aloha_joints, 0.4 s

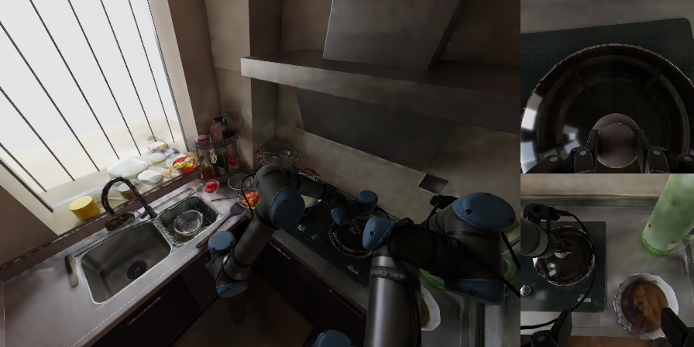R joints -72 -55 -110 -79 84 14, 376 -321 621, 47 2 -88, 4 -100 0, 87. L joints -116 -119 -94 -42 97 -20, 586 -134 299, 31 -3 -95, -9 -100 0, 38. Camera -229 -182 1176, 57 54 -62, 68 -73 0
[-2.030, -2.074, -1.635, -0.738, 1.694, -0.357, 0.44, -1.259, -0.958, -1.920, -1.378, 1.465, 0.245, 1.00]

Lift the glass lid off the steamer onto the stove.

[-2.030, -2.086, -1.642, -0.719, 1.694, -0.356, 0.00, -1.259, -0.958, -1.920, -1.378, 1.465, 0.245, 1.00]
